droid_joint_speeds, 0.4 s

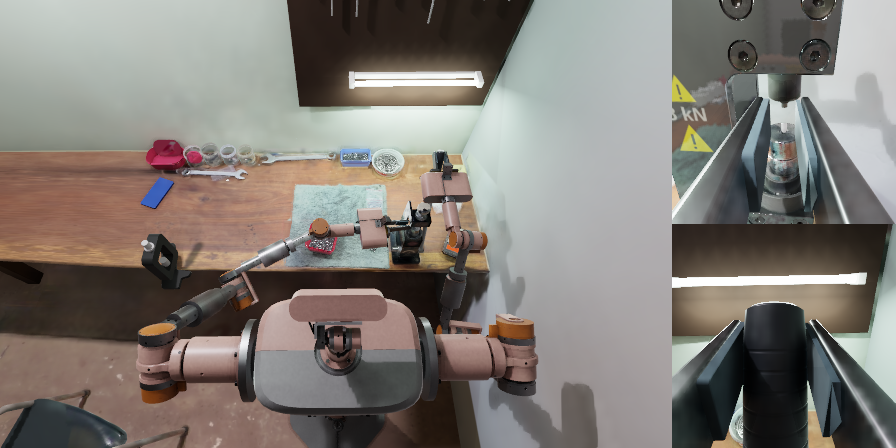R joints 117 -91 -82 -111 11 45 -10, 623 -336 410, 100 2 7, 2 -100 -2, 27. L joints -124 -100 153 -71 -102 22 75, 466 -237 242, 9 -100 0, -100 -9 -1, 13. Camera -121 3 1301, 49 0 -87, -1 -100 0

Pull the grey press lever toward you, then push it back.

[0.09, 0.03, -0.03, 0.08, -0.06, 0.09, 0.09, 0.72, 0.00, 0.00, 0.00, 0.00, 0.00, 0.00, 0.00, 0.84]
